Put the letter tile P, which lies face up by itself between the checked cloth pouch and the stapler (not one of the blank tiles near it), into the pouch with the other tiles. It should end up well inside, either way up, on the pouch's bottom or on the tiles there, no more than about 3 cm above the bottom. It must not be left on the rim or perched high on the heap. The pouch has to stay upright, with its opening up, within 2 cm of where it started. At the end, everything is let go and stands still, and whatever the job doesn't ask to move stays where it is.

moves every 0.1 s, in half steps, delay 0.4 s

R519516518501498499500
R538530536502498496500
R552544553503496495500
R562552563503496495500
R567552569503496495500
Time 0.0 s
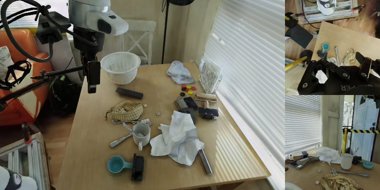C544 R462573338477597488459502591088e380494279

R568548571503496495500
R571546571503496495500
R571546571503496495500
R570546569502496493500
R570548569503496492500
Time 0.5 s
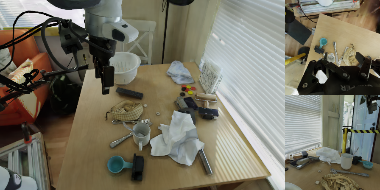C544 R470582346481598490457501591088e387494284

R571548568503496492500
R571548565502496493500
R571550565500496492500
R571554565500496492500
R571556565500496492500
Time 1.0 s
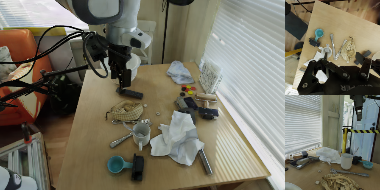C544 R480592357484598493455499590088e398495292

R569558565502496490500
R570558564502496490500
R569558562502496490500
R567560563500496492500
R567562563502496490500
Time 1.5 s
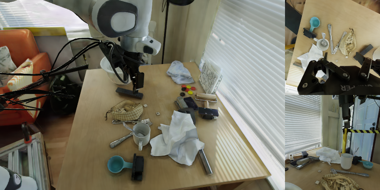C544 R490602368488599495453499588088e409498299

R566564562503498492500
R565568560503498492500
R563568559502498490500
R561566556500498492500
R548548545500498492500
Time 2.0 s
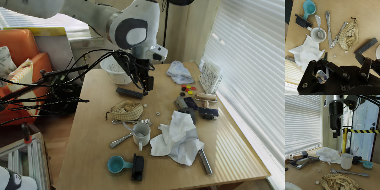C544 R500614377492600497450499587088e420504307

R543540539502498493500
R538532533502500493500
R535528530500500494500
R531526526500500494500
R530522524500500494500
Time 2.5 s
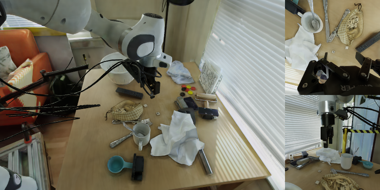C544 R509628386495600499448499586088e429512314

R527518521500500494500
R524514518500500494500
R524512518499500493500
R523512517499500493500
R522512518
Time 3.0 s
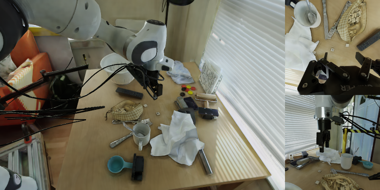C544 R512633389496600500448498585088e432516317

R519508515
R518504511
R515500508
R515498508
R514496506
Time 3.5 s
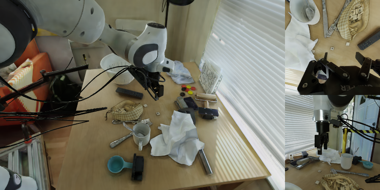C544 R513636391498600500447498585088e434518318

R514496506
R512498505
R508500503
R504500502
hold
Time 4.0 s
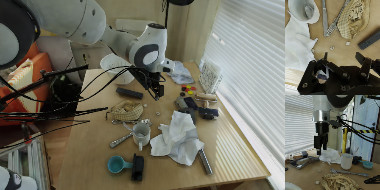C544 R514636391499600500447499585088e435519319

hold
hold
hold
R514526498500506500480
R529552496501512499480
